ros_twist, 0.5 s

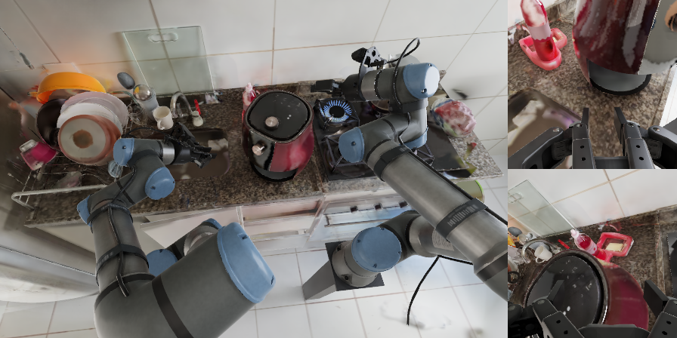R 462 -225 385, 64 46 -62, 17 -87 -47, 87. L 393 159 204, 37 -65 -66, -85 -53 5, 30. Camera -148 41 968, 51 -3 -86, -10 -99 -2

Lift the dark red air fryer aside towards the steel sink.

right_twist: {linear: {x: 0.043, y: 0.065, z: -0.019}, angular: {x: 0.24, y: -0.13, z: 0.05}}
right_gripper: {position: 0.087}
left_twist: {linear: {x: 0.007, y: -0.090, z: -0.104}, angular: {x: -0.09, y: -0.13, z: -0.41}}
left_gripper: {position: 0.012}
